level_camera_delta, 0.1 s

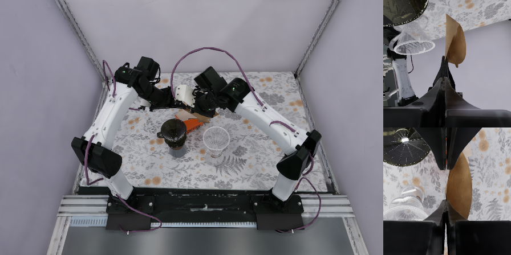R 3 664 455, -52 79 32, 17 -27 95, 0. L -65 636 460, 56 82 9, 17 -22 96, 0. Camera 947, -4 86 50, 100 4 0

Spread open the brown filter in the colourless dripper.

R490486486505483497500 L500500500500500500500
